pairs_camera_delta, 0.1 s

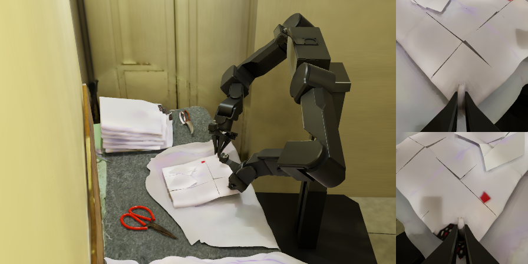R 77 79 1934, -24 97 0, -84 -21 50, 9. L 121 191 1773, -40 49 78, 52 -57 63, 9. Base. Camera 1251, 0 -81 -58

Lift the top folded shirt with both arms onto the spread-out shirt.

R: position x=+4 y=+6 z=+6 rotation rx=+0.3 ry=-0.2 rz=-0.6 grip=-9 | L: position x=+5 y=+8 z=+8 rotation rx=+0.4 ry=+0.5 rz=-0.3 grip=-9 | base forward=+0 left=+0 turn_left=+0.0
